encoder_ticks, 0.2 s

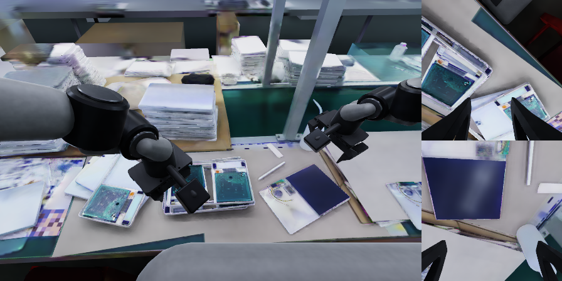R joints -36 82 -41 -127 -21 5 -70, 455 -266 173, 12 -1 -99, 87 49 10, 90. L joints -104 69 -112 -132 -7 7 -58, 297 150 207, 1 1 -100, -71 71 0, 40. Torso joints 607. Base. Camera 63 60 600, 70 0 -71, 0 -100 0
1642,2977,1578,599,1805,2107,1253,90,868,2830,774,550,1973,2129,1390,40,607,0,0,2048

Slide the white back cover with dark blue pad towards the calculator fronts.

1665,2897,1580,667,1765,2107,1188,89,868,2830,774,550,1973,2129,1390,40,607,0,0,2048
